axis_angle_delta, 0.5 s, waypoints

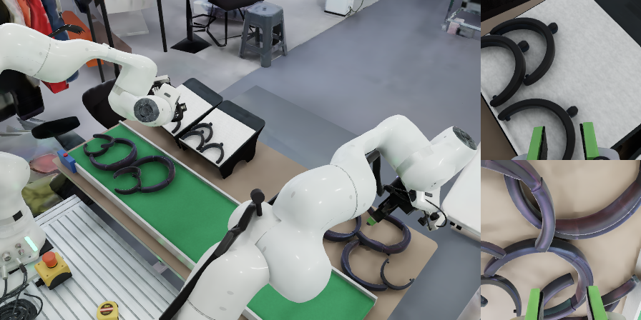R 696 -440 141, -16 33 -93, -99 -3 16, 31. L 599 334 146, 60 53 -60, 77 -58 26, 25. Camera -104 -720 1051, 52 52 -67, 71 -71 0

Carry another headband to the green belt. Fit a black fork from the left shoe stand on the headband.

right position: 1.1 -1.6 0.1; rotation: 0.37 0.42 -0.83 1.8; gripper: 3.1
left position: 0.0 0.0 0.0; rotation: -0.28 -0.96 0.00 0.1
